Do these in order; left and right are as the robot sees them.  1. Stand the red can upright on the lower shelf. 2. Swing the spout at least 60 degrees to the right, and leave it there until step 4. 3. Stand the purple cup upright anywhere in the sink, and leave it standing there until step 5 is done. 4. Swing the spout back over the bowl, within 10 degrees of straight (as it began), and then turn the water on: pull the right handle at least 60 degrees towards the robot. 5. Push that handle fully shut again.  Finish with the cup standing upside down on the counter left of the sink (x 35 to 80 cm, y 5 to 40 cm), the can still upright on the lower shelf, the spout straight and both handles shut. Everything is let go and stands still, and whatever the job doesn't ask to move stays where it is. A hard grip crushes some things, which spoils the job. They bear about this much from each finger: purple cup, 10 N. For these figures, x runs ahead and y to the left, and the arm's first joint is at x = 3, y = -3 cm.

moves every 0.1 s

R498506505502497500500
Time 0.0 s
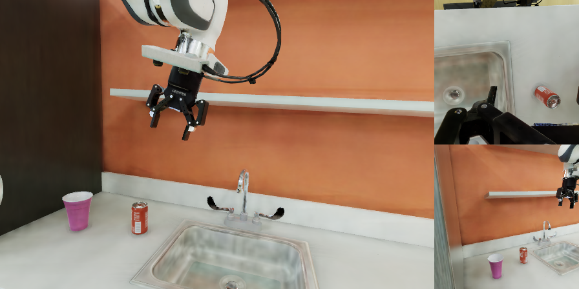C508 R471518385474596498408476530087e427437286

R495512510505494499500
R491522519509488499500
R486529526513484499500
R482534530515481499500
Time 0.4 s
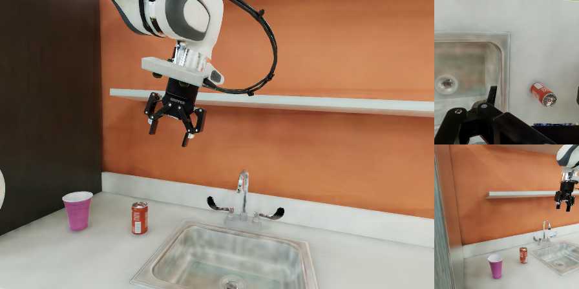C508 R469524390476597502405476518087e427437286

R481537531516480500500
R486527523512485500500
R487527523513485500500
R487527526515484500500
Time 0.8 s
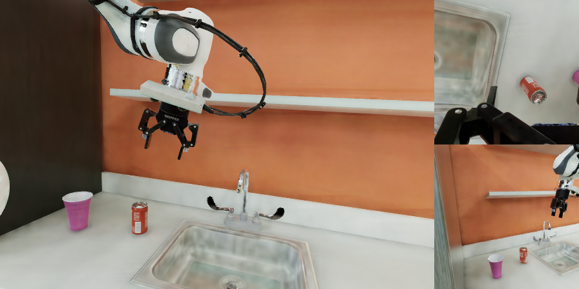C508 R465532396476597509403476502087e428437288

R489521522512487501500
R487525523512486500500
R487528527514484500500
R489522523512486500500
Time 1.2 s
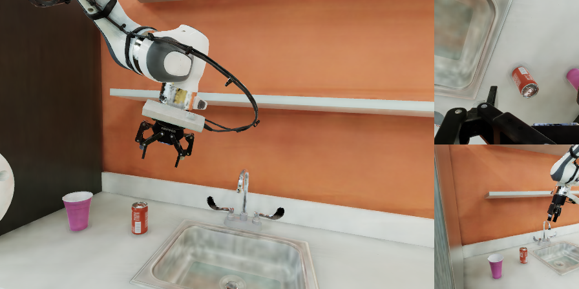C508 R462540403474595517404477485087e430437290

R488526524513485500500
R488528527514484499500
R490523522512487499500
R490527524512486499500
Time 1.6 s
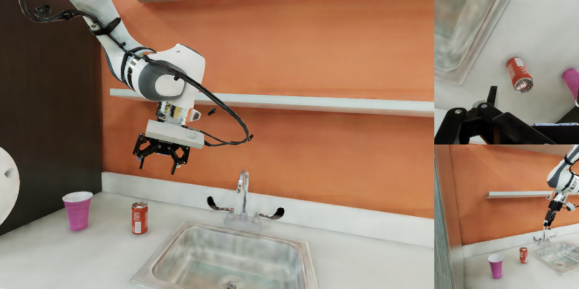C508 R458548410472593524408481467087e431437297

R489529527514484499500
R492523523512487499500
R491527524512486498500
R490529527513484498500
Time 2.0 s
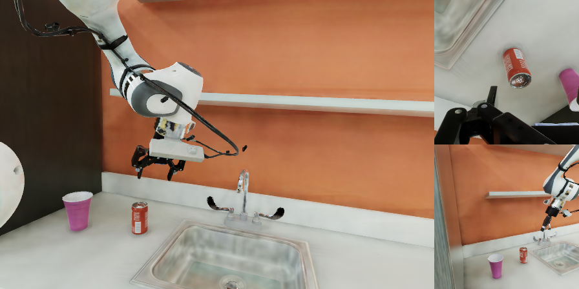C508 R455555415468590530413484454087e432437303

R492523523511487498500
R493527526511487497500
R493528530512486497500
R493527530512487498500
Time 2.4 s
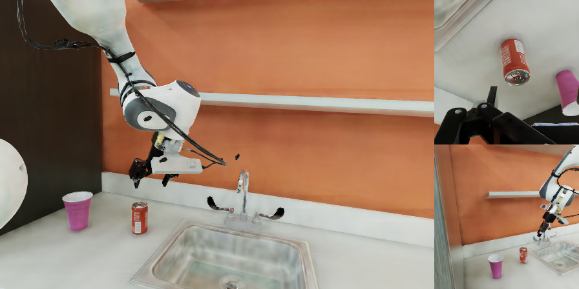C508 R450564422463586535421491439087e431438314

R493530530510489497500
R494529528508491497500
R494526526506493497500
R494522524505495497500
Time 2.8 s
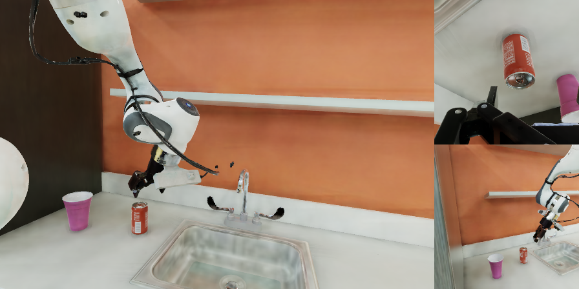C508 R447572427460584537427496432087e430441324

R496517521505496498500
R497513518504497498500
R498511516503498498500
R498509514503499498500
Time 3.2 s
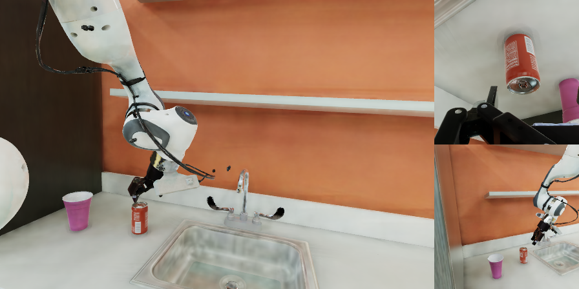C508 R445577430460584538429497430087e429443330

R497508514503500498500
R497508513503500498500
R498508512
R498507512
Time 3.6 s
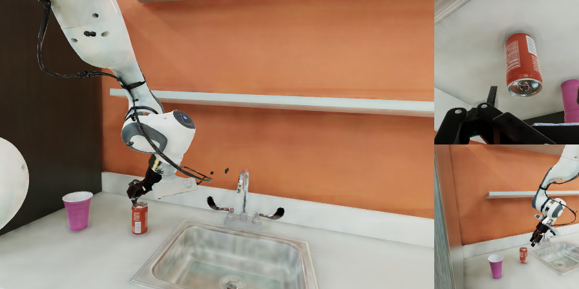C508 R444579431460583538429498430087e428444332

R500504511
R501502510
R501500509
R501499508
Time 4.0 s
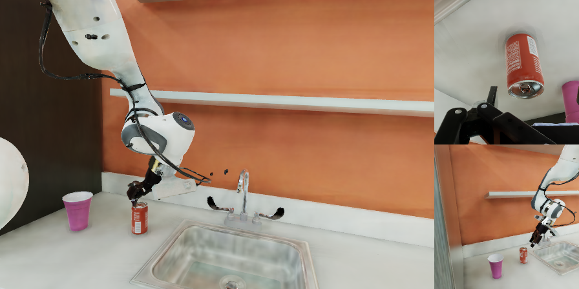C508 R444580432460583538429498430087e428445334

R501499508
R501499507
R501500506
R500501504
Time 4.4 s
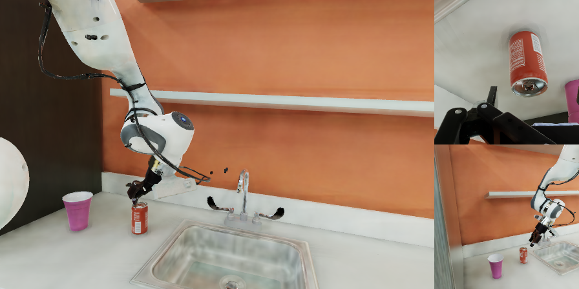C508 R444580433461583539429500430087e428445334

R500501502
hold
hold
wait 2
R496507504
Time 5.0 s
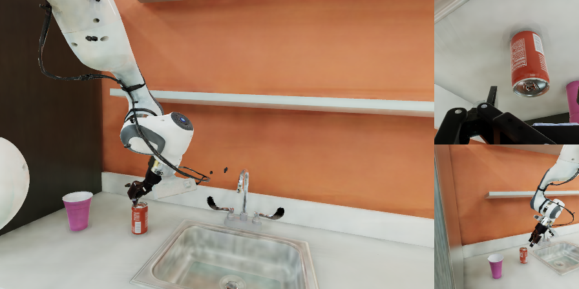C508 R444580434461583540429501430087e428446335

R491514508
R486525513
R484531515
R486529514
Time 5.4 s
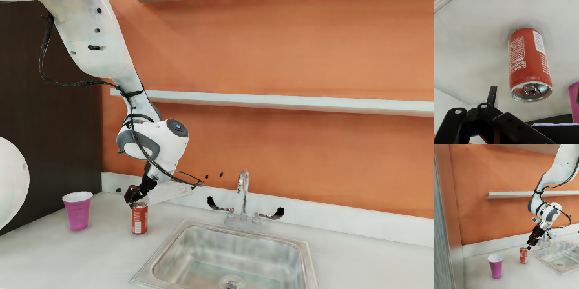C508 R439586437461583540429500430087e426448339

R489527513
R493522512
R495518511
R496514510
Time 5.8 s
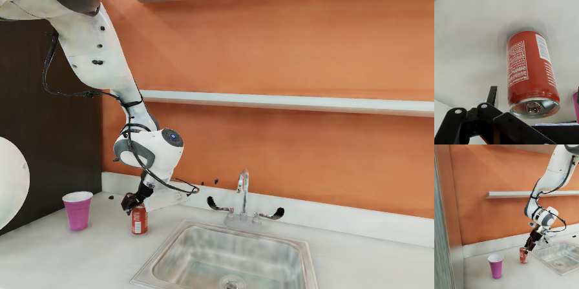C508 R436593439461583540429500430087e425452345

R497511508
R497509507
R498508506
R498508506
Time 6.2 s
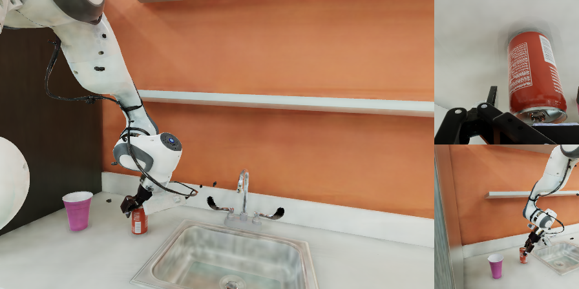C508 R435596441461583540429500430087e424455348

R497508505
R498507505
R499505504
R500502503
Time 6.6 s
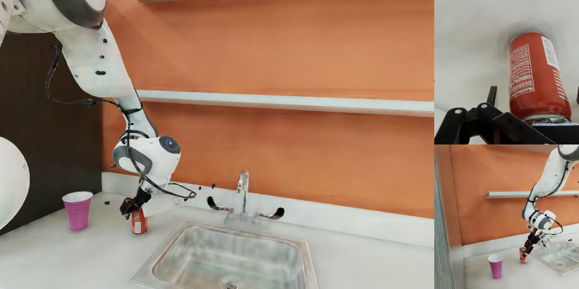C508 R434598442461583540429500430087e424456350

R501500502
hold
hold
hold
R500500501500500500460
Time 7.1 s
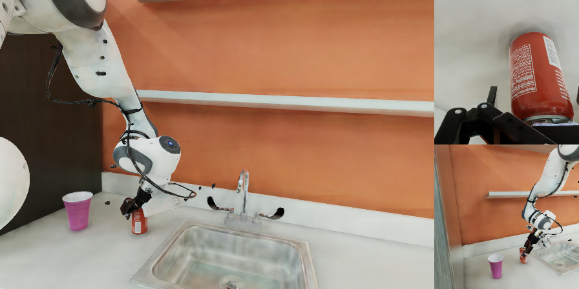C508 R434598442461583540429500430087e424456350

R500500500500500500460
R500500500500500500460
R500500500500500500460
R500500500500500500460
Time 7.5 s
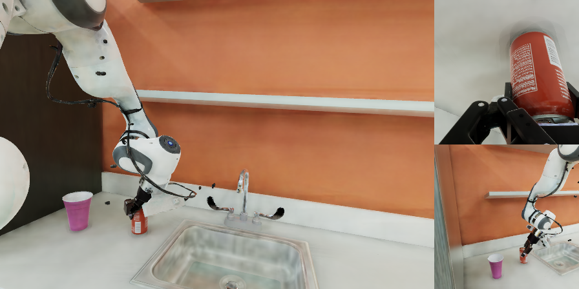C508 R434598442461583540429501430058e424456350

R500500500500500501460
R500500500500500501460
R500500500500500501460
hold
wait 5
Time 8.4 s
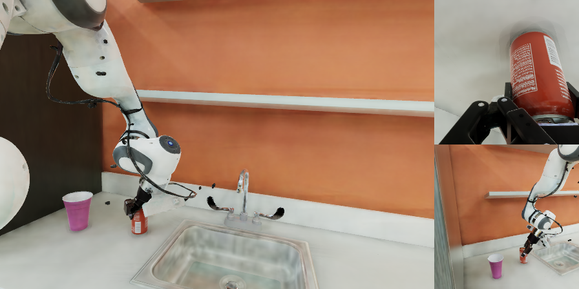C508 R434598442461583540429501430058e424456350

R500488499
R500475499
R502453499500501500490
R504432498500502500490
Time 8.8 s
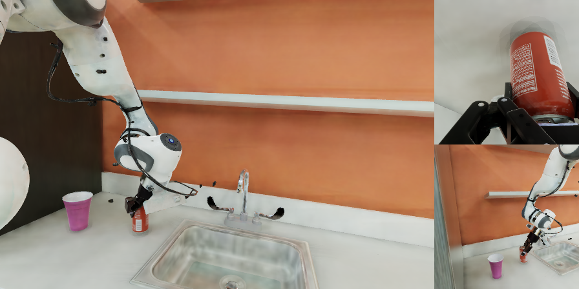C508 R435596443461583540429501430058e424455349

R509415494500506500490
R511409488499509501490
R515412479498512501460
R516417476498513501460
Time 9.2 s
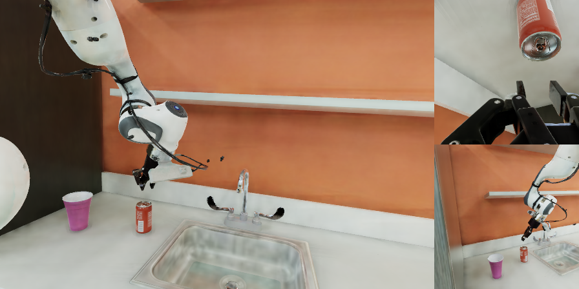C508 R441569446464582544423501436029e427445334

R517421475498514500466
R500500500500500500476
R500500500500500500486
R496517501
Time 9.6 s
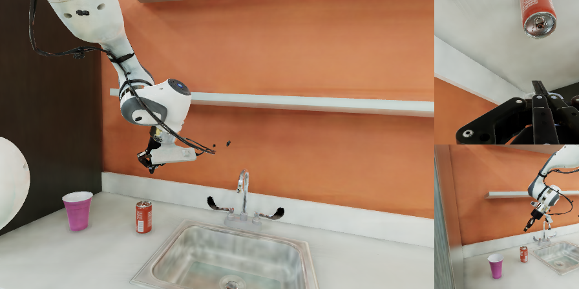C508 R445558444466582547420501440000e428441324

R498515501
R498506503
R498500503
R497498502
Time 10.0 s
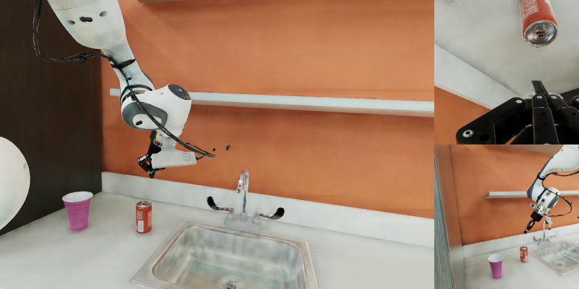C508 R445561444467583545420501440000e428442326

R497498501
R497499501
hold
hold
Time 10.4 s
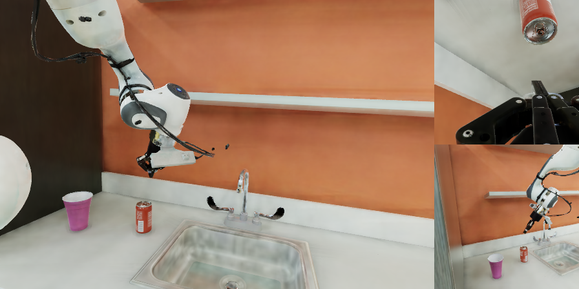C508 R444560445466582546420501439000e427442326

hold
hold
hold
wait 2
R502505491500502500540
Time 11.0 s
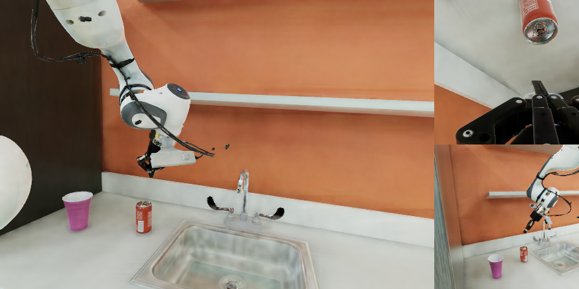C508 R444560445466582546420501440001e427442326

R503510482499504500540
R505519470499506500540
R507524461499508499540
R506522461499508499540
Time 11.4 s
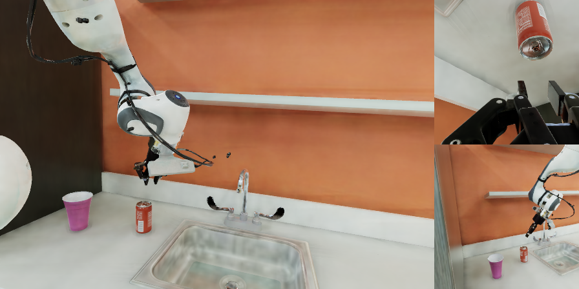C508 R446567439468583546417499444035e427442326

R502522469500506499540
R499520478500505499540
R497519486501504498538
R497519490500503498529
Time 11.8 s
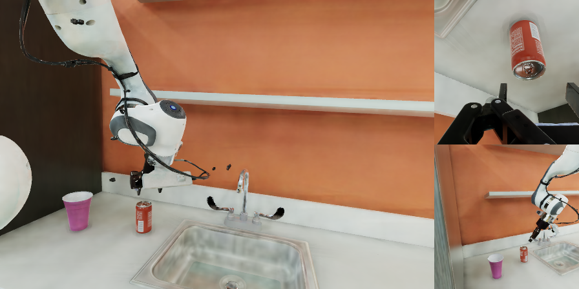C508 R446573433470582548414499448072e427442326

R497516493499502498520
R498515496499502498510
R499513499499502497500
R499512501499501497500
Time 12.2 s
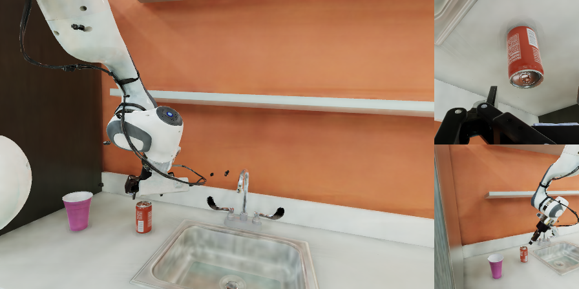C508 R445576432470582549414498449087e427443328

R499511503
R499511505
R500511506
R500509505
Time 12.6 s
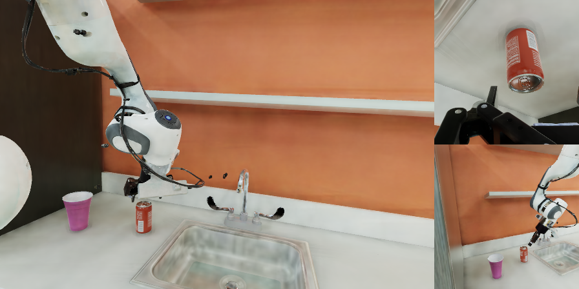C508 R444579433470582548414498449087e426444331

R501506503
R502504502
R502502501
R502502501
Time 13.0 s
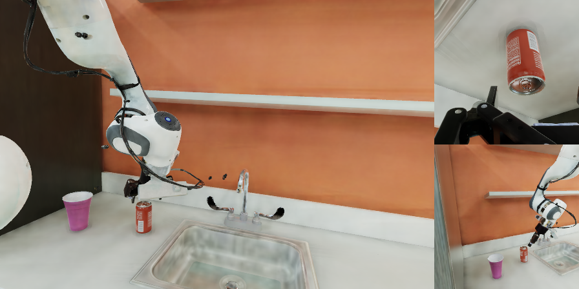C508 R444580434470583548414498449087e426444332

R502502501
R501502500
hold
hold
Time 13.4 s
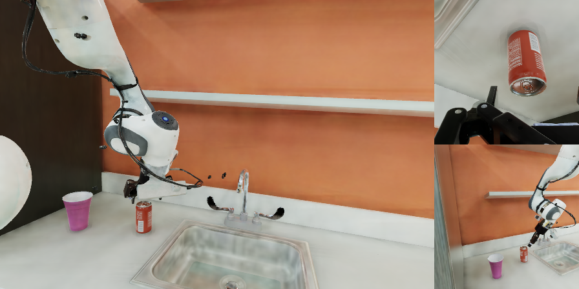C508 R444580434472583548414500450087e426444332

hold
hold
hold
R498507506
R495515511
